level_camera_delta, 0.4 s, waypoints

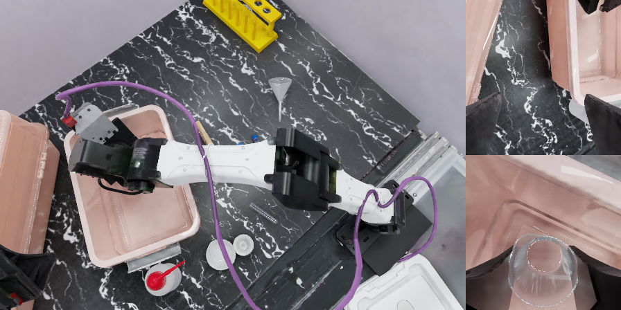R -257 698 222, -53 67 52, 70 1 71, 54. L -339 564 -11, 6 68 73, 90 -35 26, 91. Camera 776, 0 95 30, 100 -1 0

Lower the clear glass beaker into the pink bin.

R498516500502500500489 L500500500
